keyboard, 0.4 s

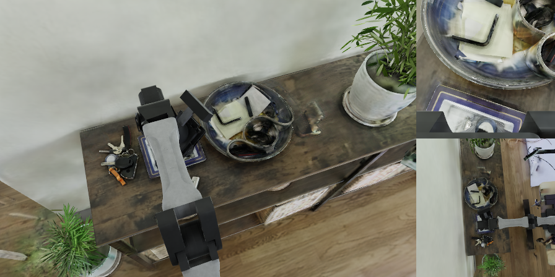R -65 729 386, 44 83 34, 62 -1 -78, 28. Camera 757, 0 87 50, 100 0 0

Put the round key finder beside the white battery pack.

> r3 x28
